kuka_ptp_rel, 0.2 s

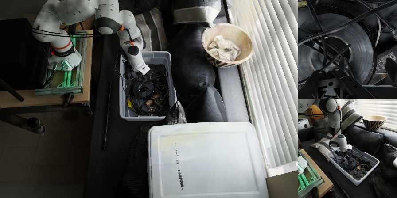R joints -12 63 15 -121 53 197 -57, 461 -38 -226, 12 -1 -99, 2 100 0, 68. Camera 472 -891 1128, 2 45 -89, 100 -6 -1

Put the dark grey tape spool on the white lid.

PTP_REL {A1 0.08, A2 1.59, A3 -0.11, A4 1.52, A5 -0.26, A6 0.08, A7 -0.09}
GRIP(67.6)
